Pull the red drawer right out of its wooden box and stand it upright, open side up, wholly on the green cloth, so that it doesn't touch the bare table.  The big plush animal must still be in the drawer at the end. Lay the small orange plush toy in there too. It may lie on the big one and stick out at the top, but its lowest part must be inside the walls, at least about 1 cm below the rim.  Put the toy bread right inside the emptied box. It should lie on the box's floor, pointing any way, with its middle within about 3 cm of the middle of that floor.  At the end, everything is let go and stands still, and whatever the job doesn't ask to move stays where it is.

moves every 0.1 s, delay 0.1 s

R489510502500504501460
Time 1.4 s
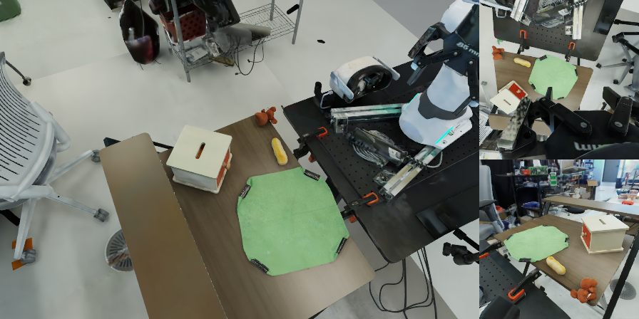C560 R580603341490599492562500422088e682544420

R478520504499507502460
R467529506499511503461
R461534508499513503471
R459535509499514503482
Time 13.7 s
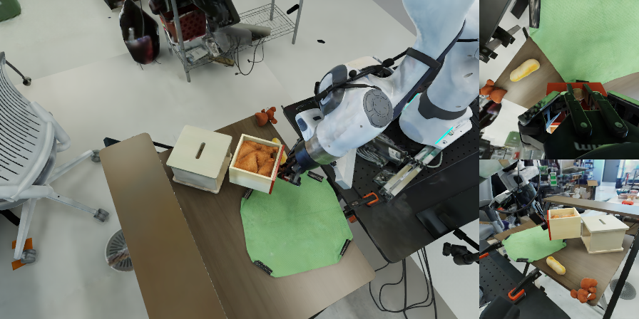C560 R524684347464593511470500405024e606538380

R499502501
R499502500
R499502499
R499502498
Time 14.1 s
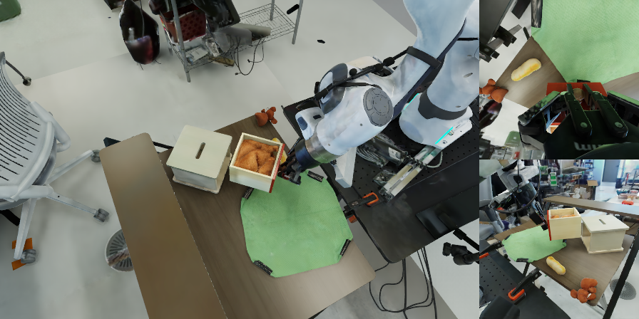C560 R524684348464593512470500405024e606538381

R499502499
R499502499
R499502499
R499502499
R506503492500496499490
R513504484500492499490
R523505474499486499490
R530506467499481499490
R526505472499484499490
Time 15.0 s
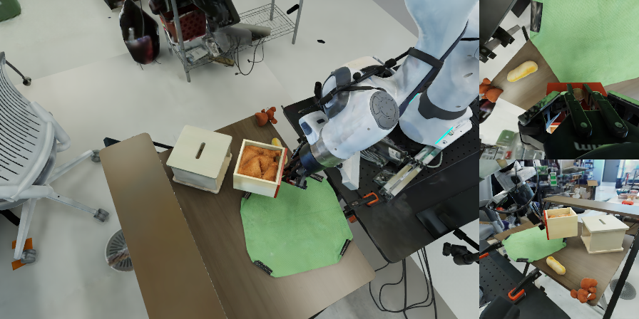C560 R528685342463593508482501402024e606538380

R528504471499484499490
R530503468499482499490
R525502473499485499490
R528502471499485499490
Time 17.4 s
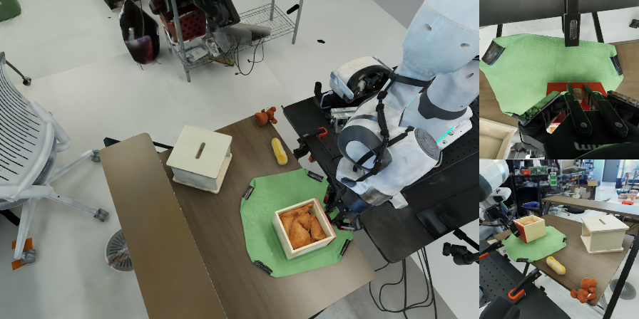C560 R554700318468594490533501406024e600545368

R498503496
R498503496
R498502496
R499503496
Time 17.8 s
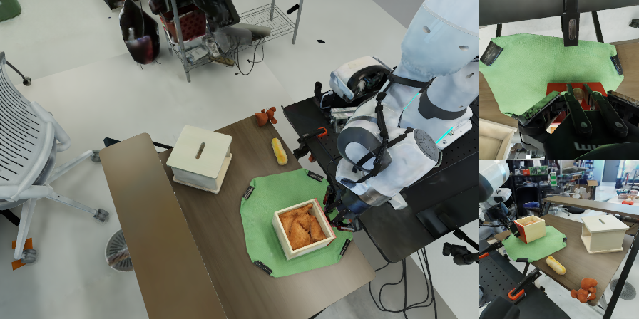C560 R553701317467594490532501405024e599545367

R499502497
R500502499
hold
hold
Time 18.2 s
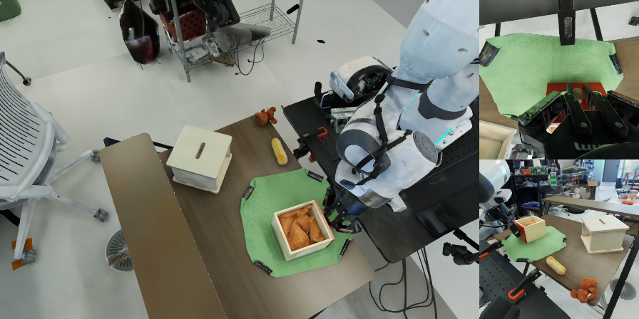C560 R553701316467594489531500405024e599546367

hold
hold
R501500500500500500522
R501500500500500500522
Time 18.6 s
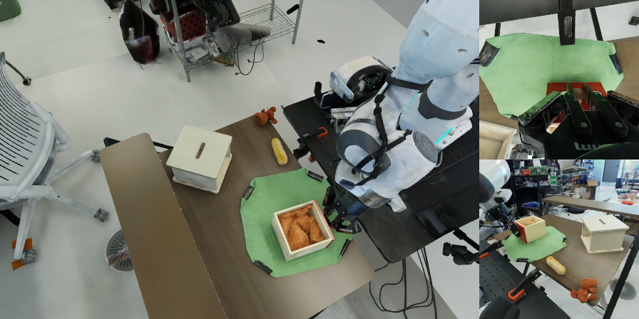C560 R553701316467594489531500405028e599546367

R501500500500500500522
R501500501500500500515
R501500501500500500506
hold
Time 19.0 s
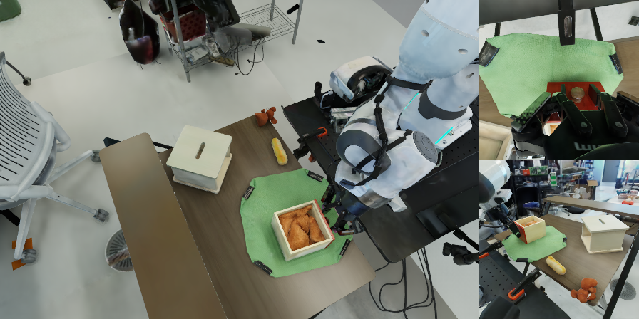C560 R553701316467594489531500405046e599545367

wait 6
R506488502
R512476504
R515459516500500499531
R518445527501500498531
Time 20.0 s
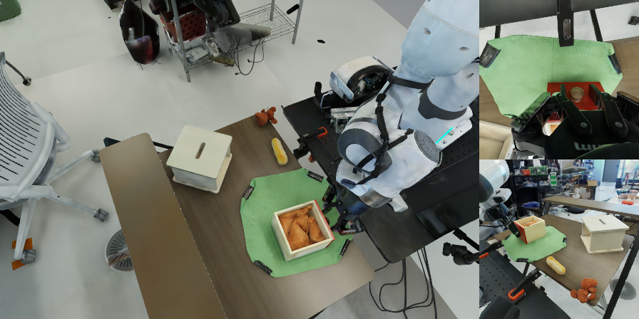C560 R554699317468594490530500405049e602543369

R509451539501500497528
R501462548500501497519
R494475552500501496509
R489486552500502495500
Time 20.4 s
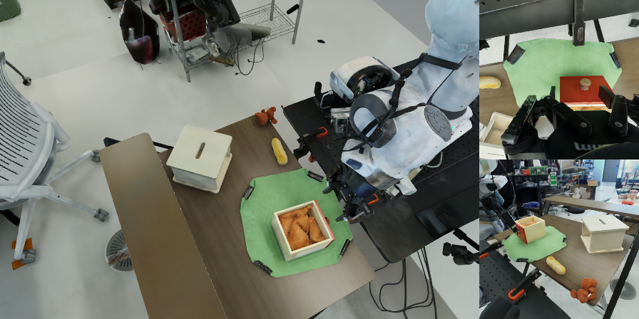C560 R555688328470595492528501404077e610537377

R486492550500502494500
R484495547499501495500
R483495545499501495500
R482495545499501496500
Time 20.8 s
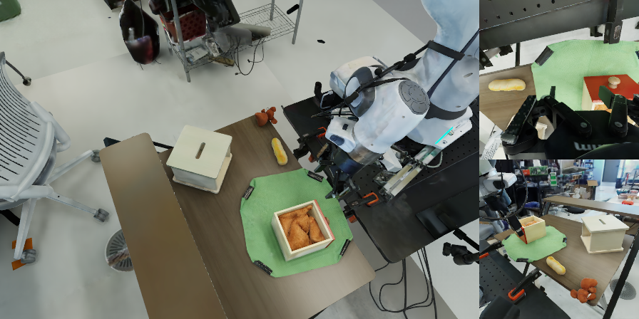C560 R549688344476597495523501403077e611535384

R482494545499500496500
R482493544499500497500
R482493545499500497500
R482493545500500498500
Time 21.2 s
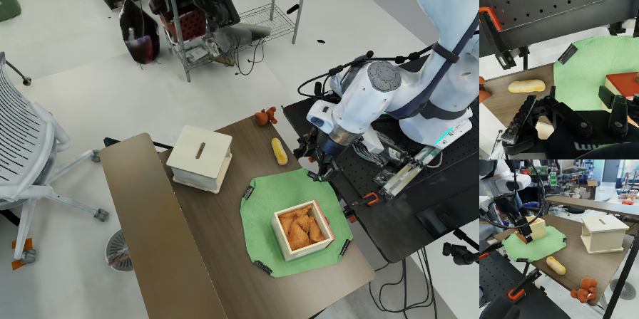C560 R543689357481598496520500402077e610535389

R481494547500500498500
R481495549501500497500
R481495549501501497500
R479495548502501496500
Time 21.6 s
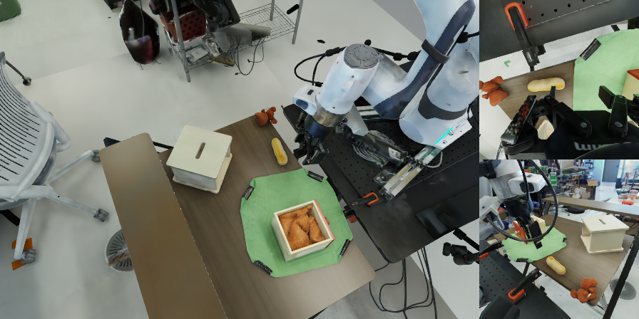C560 R538689371485599496518499402077e610534393

R477495548502501496500
R475496546501501496500
R474497545500502496500
R474499545500502495500
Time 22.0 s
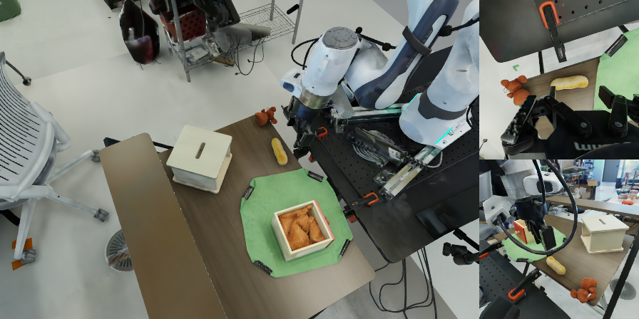C560 R534688383489599499515501401077e610535396

R474501544500502495500
R473503544499502495500
R473504545499502495500
R474505542499501495500
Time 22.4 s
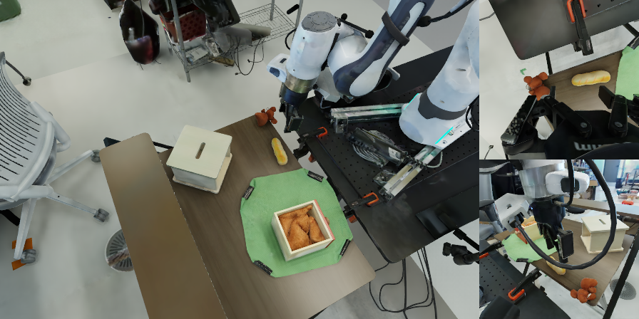C560 R527687398494600501511501401077e607536400

R479505532499500497500
R481504527498500497500
R484504523
R485503522499500498500
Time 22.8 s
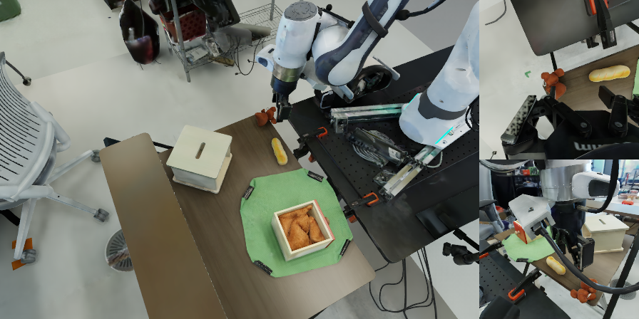C560 R524688405497600501509501400077e604538403

R486502520
R487502518499500498500
R489502514
R490502513
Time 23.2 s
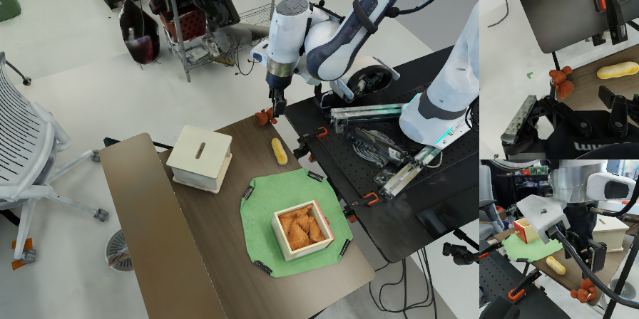C560 R522688409499600501508501400077e602539404

R491502513
R491502514
R491502515499499499500
R492502513
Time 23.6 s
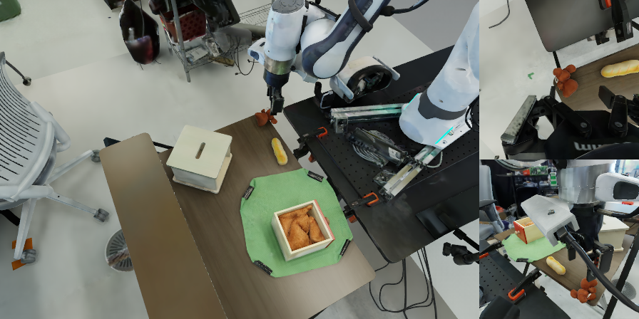C560 R520688411500600501508501400077e601539405

R493502510
R494502507
R495502506
R495501504
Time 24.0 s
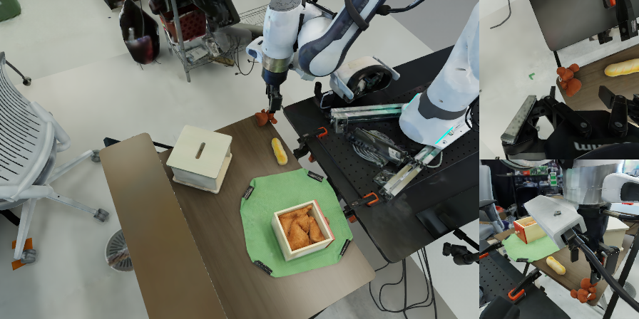C560 R519688413500600501508501400077e601540406

R497501502
R498500500
hold
hold
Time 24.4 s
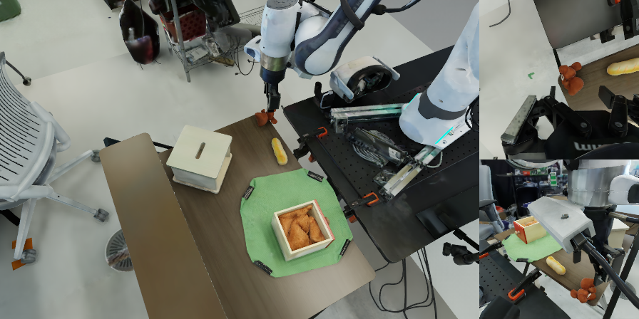C560 R519689414500600500509500400077e600540406

hold
hold
R499504499500496500500
R497508498500492500500
R494516498500486500500
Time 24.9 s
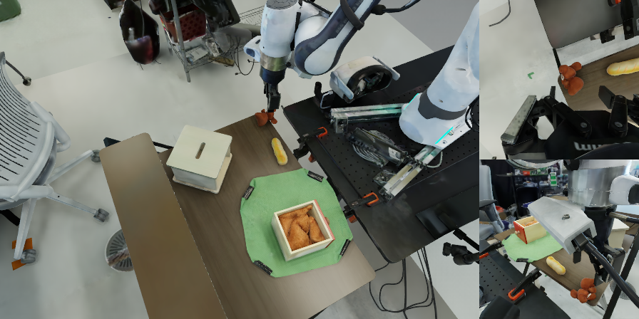C560 R519690414501600500513500401077e599541407

R491522497500482500500
R489531497500483501500
R488538498500486501500
R490540498501491502500
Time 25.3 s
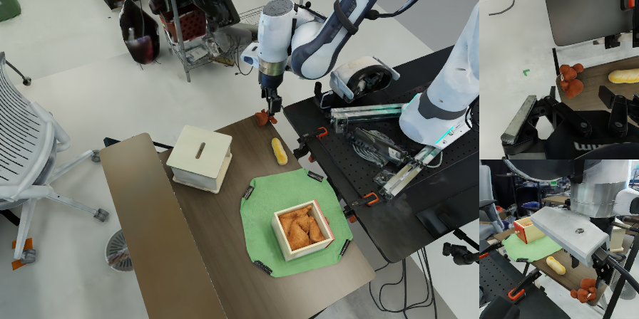C560 R518697413502600499528499404077e593545409

R492540500501495502500
R493534501501497502500
R493527501
R493517501501499502460
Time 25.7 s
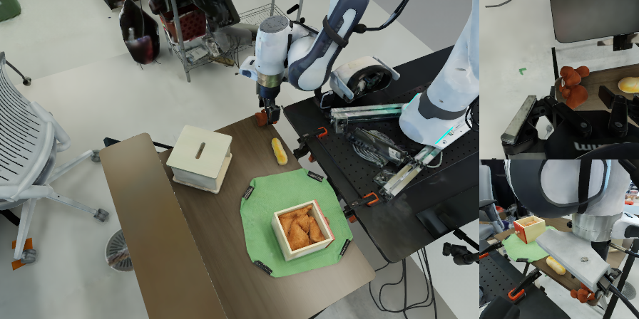C560 R517707413503600498530498405076e588550410

R493508500502499502460
R494503500502499503460
R495501500502499503460
R496500500501499503460
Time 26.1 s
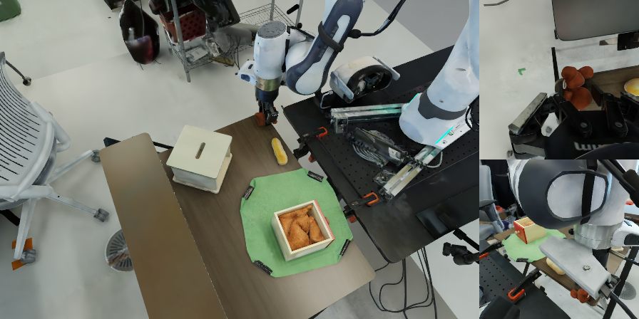C560 R517708413502600499531498405045e586552411

R497501500501499502460
R498501500501500502460
R499501500501501501460
R500501500501501501460
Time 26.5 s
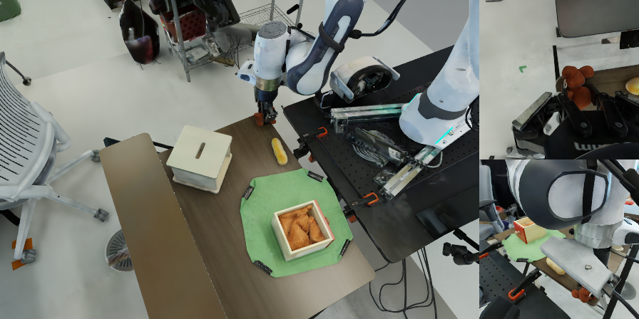C560 R515708413500600500532500405042e586552411

hold
R502500499
R502500499
R502500499
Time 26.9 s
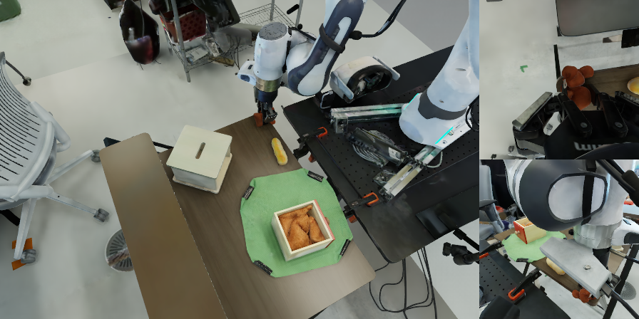C560 R515708413500600500531500405042e585552411

R502486499
R501473500
R502458500
R503446499
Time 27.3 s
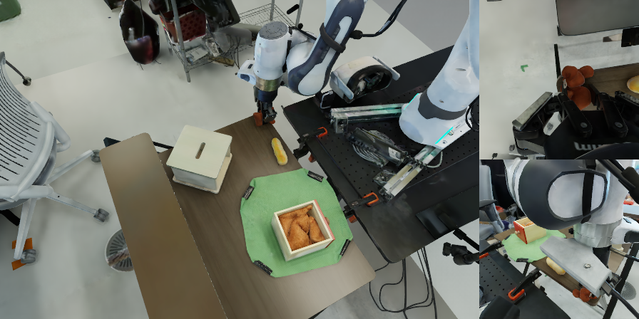C560 R514704413499600501531501405042e588549409

R506448498
R508454499
R510469500
R511481500498499498490
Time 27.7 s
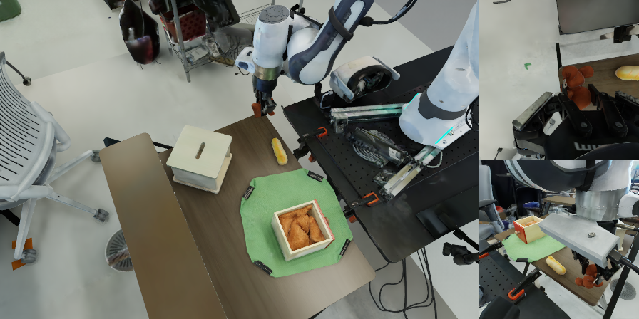C560 R513694413498600502530503405042e593545408

R510489500497499498490
R509493499497499498490
R507493499497498498490
R506492499498498498490
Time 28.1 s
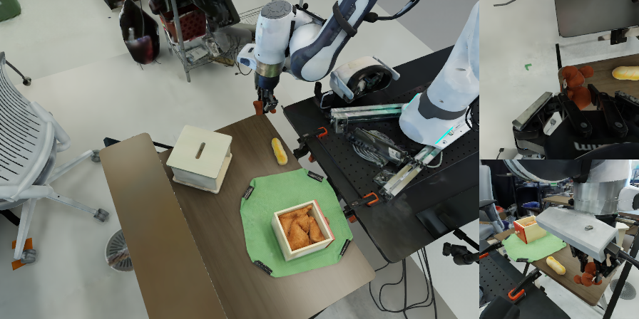C560 R515693413499600501529501404042e596543408

R504492500498498498490
R503493500
R502496500
hold
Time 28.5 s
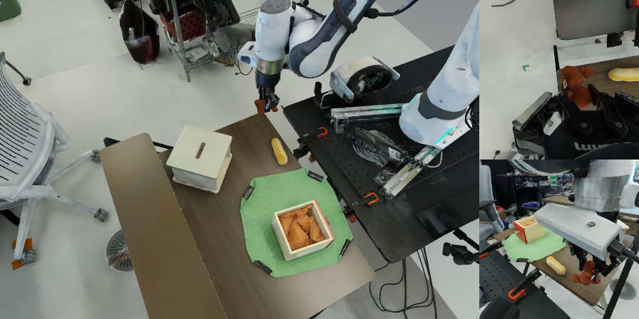C560 R516691413500600500531499405042e597542408

hold
hold
hold
R498501500
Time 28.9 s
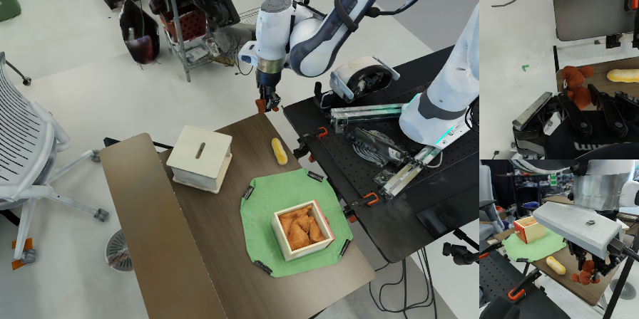C560 R516691413501600499531499405042e597542407

R498501500
R498501500
R498501500
R498501500
R498501500
R501499486500502500490
R503497473500504500490
R506495459501507500490
R509493451501509500490
R512490448501510501490
R510490463501508501490
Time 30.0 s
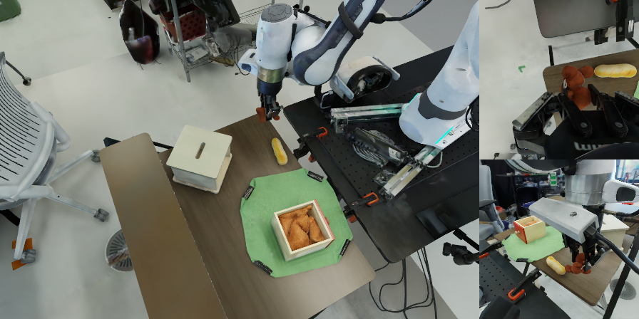C560 R517690400502600499526498403042e597541404

R511489465501509501490
R511489465501510501490
R512490458501511501490
R510491466501509501490
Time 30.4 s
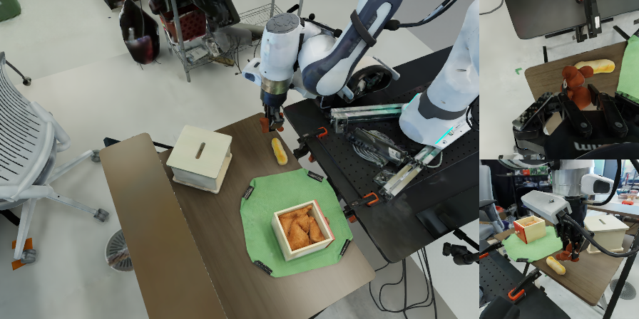C560 R519688387501600499518499402042e600540399

R510491464501509501490
R511490463501510501490
R512490458501511501490
R510491466501509501490
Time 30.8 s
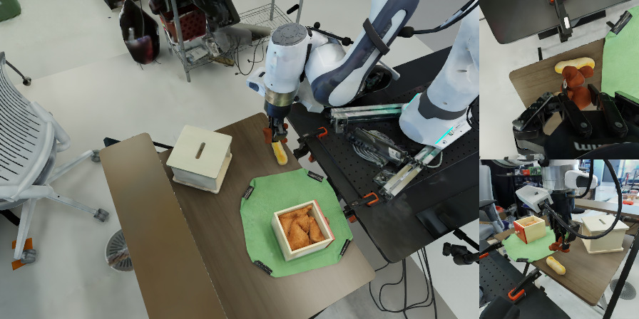C560 R521687376501600499511499401042e601539395

R511491465501509501490
R511491464501509500490
R512490458501510500490
R511491467502508500490
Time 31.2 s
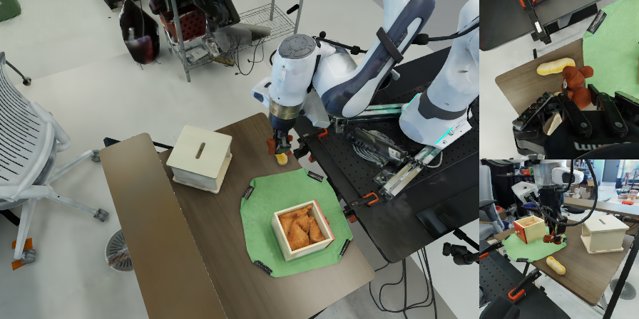C560 R523685366500600499506499400042e602538392

R511490465502508500490
R510490464502509500490
R510490459502509500490
R507491468501507500490
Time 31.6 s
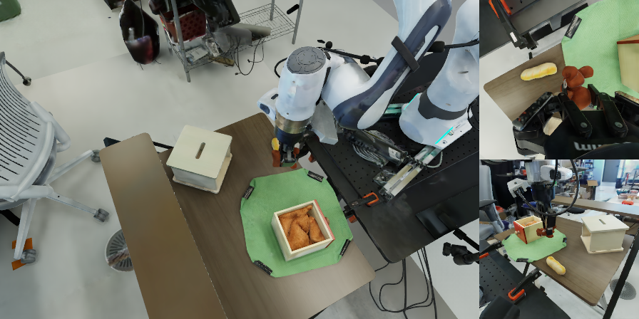C560 R526683355501600499499499400042e604537389

R506491466502507500490
R506491464502508500490
R507490458502509500490
R505492466502507500490
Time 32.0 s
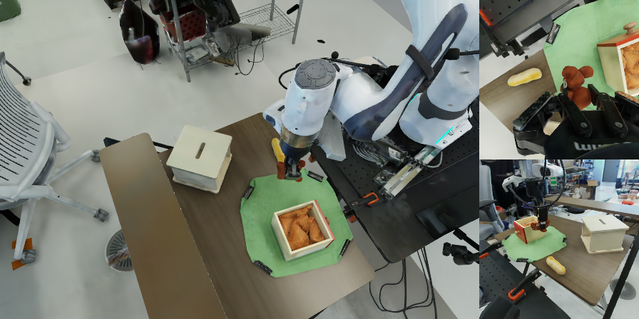C560 R528681344501600499493499400042e605537386

R505492465502508500490
R505493464502509500490
R505493458502510500490
R504495466502507500490
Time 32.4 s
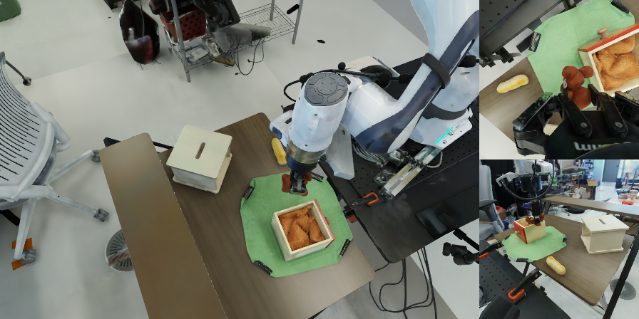C560 R531679333501600498487499401042e606537383

R504496464502507500490
R503498462502508500490
R504498457502510500490
R502500465502508500490
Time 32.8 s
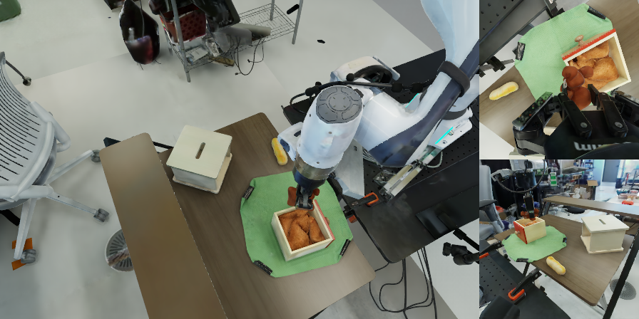C560 R533676322501600498480498402042e606538380

R501510468502507500490
R500518473502506500490
R499524475502506500490
R497521481502505501490
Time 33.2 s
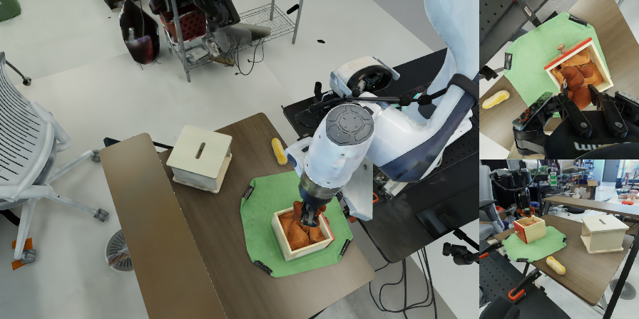C560 R536678313501600498476499403042e604539377

R494522488502504501490
R492521493502503502490
R491521496501502502490
R492520496501502502490
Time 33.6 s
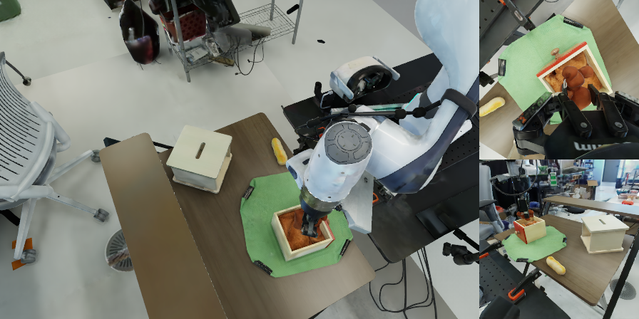C560 R536682311502600499474500403042e601542374

R493517496
R493515496501502503490
R493514496501501503490
R494515496501501503490
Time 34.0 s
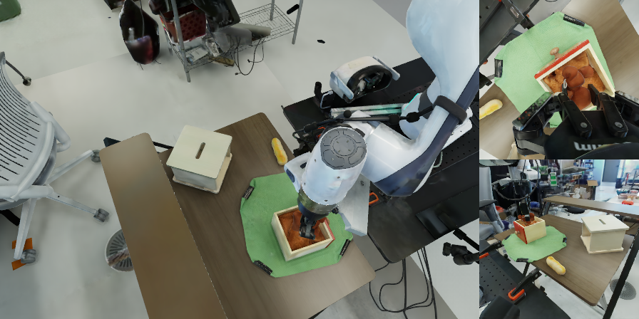C560 R536686311502600499474500403042e598544373

R494516496
R494514497
R494511497
R494508497
